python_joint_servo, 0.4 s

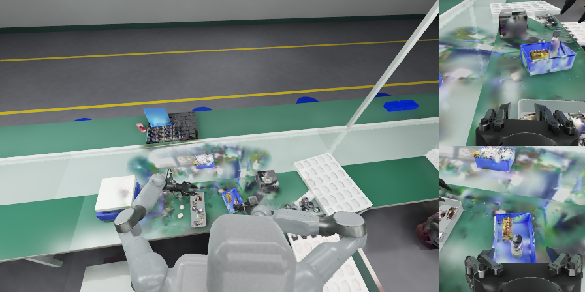R joints 21 35 -87 119 105 -12 42, 474 -109 143, 55 26 -80, 42 -91 0, 89. L joints 9 -53 40 -41 -36 -16 64, 569 174 67, 13 -83 -55, -99 -16 0, 44. Camera -41 21 1332, 63 1 -78, 5 -100 2
right.servo_j([0.363, 0.609, -1.517, 2.076, 1.831, -0.216, 0.740])
right.gripper.move(0.089)
left.servo_j([0.157, -0.920, 0.707, -0.716, -0.636, -0.284, 1.123])
left.gripper.move(0.044)

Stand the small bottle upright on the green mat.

right.servo_j([0.357, 0.618, -1.511, 2.072, 1.836, -0.220, 0.744])
right.gripper.move(0.087)
